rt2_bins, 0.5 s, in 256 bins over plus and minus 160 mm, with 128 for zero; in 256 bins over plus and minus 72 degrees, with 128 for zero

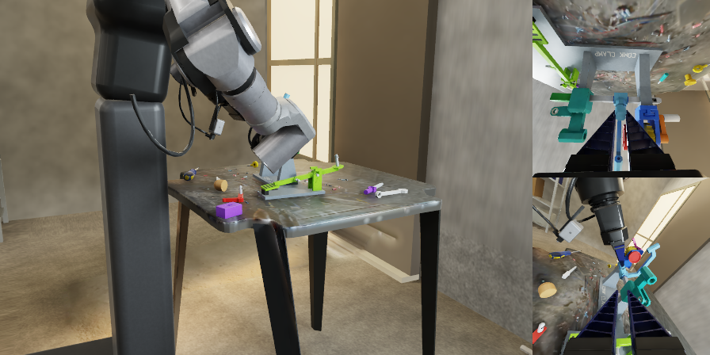R 293 -47 156, 29 96 -5, 80 -21 55, 17. L 327 88 150, 68 -2 -73, -1 100 -4, 18. Camera -218 -1180 325, 39 90 -22, 92 -40 0

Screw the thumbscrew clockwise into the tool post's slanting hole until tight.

0 128 128 128 128 128 128 213 128 129 128 128 128 127 183
